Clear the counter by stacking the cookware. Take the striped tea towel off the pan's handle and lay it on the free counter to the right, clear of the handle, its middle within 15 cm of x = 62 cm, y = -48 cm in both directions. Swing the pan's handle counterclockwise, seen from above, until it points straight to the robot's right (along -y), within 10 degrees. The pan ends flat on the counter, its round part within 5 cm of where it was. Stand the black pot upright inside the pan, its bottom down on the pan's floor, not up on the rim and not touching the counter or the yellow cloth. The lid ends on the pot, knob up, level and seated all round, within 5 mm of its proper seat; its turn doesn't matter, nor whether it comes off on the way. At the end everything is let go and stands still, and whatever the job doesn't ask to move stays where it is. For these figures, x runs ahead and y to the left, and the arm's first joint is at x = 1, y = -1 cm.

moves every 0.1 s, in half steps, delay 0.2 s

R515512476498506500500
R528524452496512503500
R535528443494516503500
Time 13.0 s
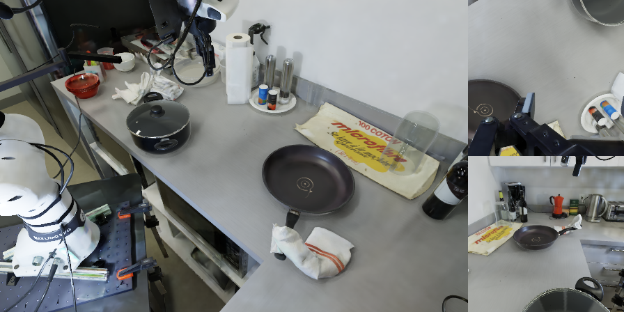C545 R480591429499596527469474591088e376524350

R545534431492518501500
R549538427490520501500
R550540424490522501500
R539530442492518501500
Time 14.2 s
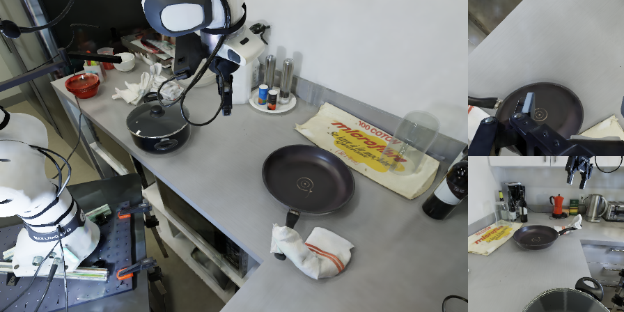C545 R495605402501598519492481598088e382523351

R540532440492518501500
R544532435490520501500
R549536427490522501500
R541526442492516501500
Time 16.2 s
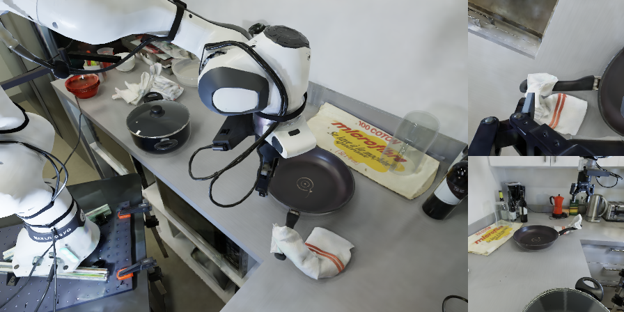C545 R521629358501600504533496594088e406526352

R543530448494508501500
R540526456496504501500
R537522461
R533520463
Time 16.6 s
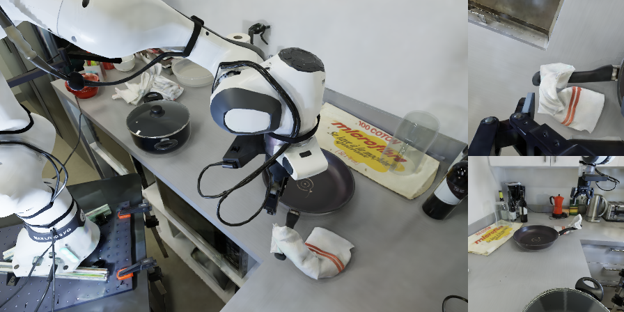C545 R526635349500600502539498592088e413528352

R530516468496500501500
R526512472
R525510476
R523508477
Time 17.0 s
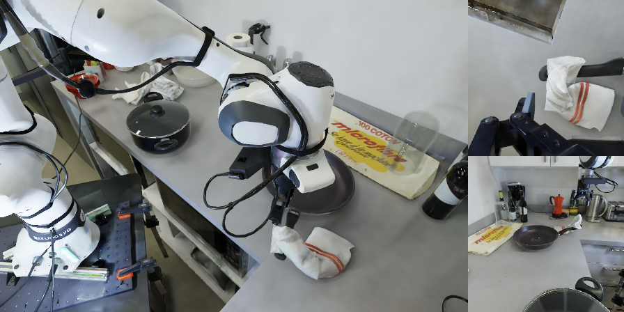C545 R529639345499600501541499591088e417530352

R523508477
R521508475
R519506479
R516502484
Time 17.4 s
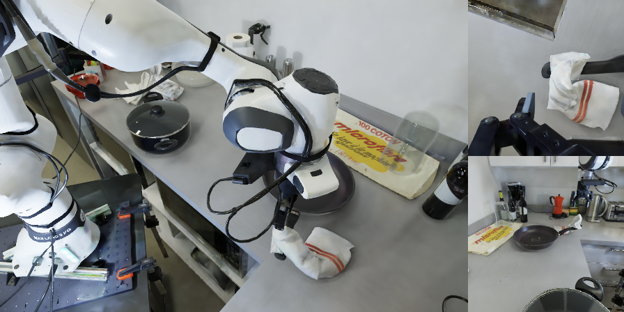C545 R530640343499600500541500591088e419531352

R514500488
R515496490
R513496490
R513496490
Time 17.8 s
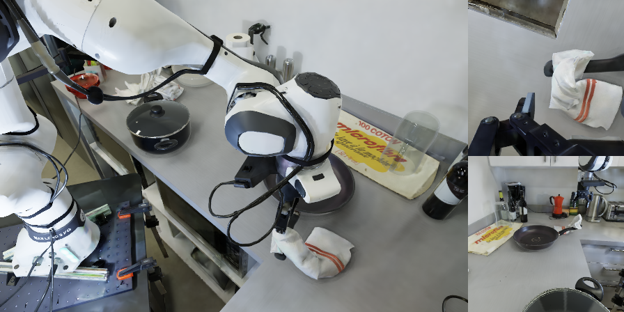C545 R531641342499600500541500591088e420531351

R511498490
R507500493
R504500497
hold
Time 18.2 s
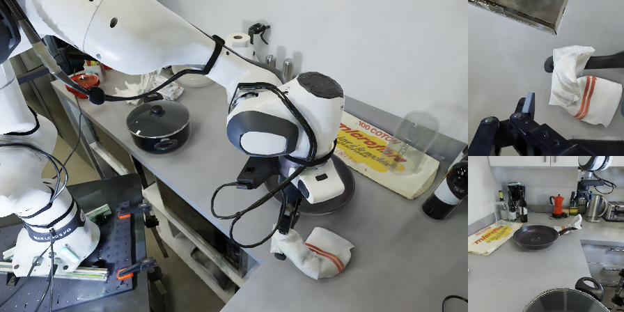C545 R532641341500600500540500592088e421531351

hold
R496498501
R496498501
R496498501
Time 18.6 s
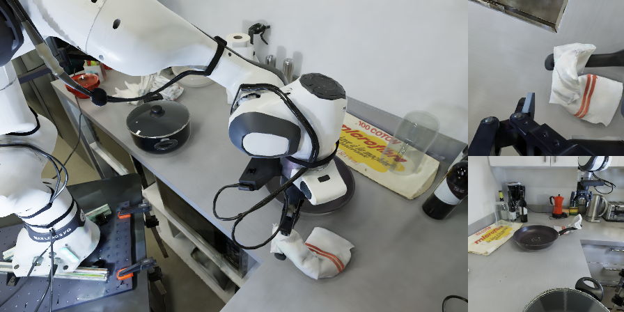C545 R533641340500600500540500592088e422532351

R496498501
R496498501
R496498501
R496498501
R496498501
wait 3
R496528503
R494558503
R494560503
R499576504
R503576504
R505572505
